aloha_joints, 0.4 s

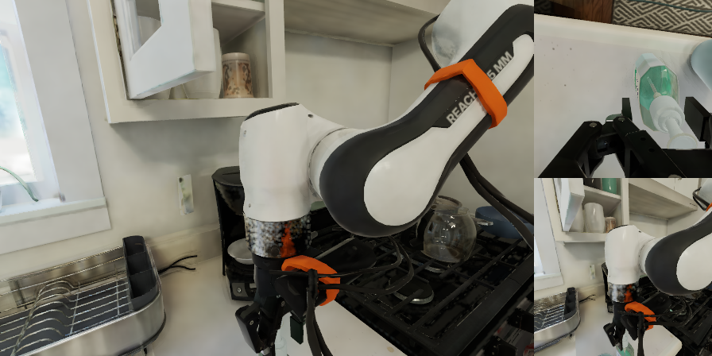R joints 40 20 17 -113 -9 131 55, 332 506 130, -1 -1 -100, -14 99 -1, 53. Camera 60 682 465, 84 -49 -23, -51 -86 -4
[0.702, 0.342, 0.305, -1.977, -0.162, 2.294, 0.961, 0.60]

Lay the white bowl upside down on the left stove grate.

[0.701, 0.334, 0.306, -1.974, -0.158, 2.290, 0.959, 0.59]
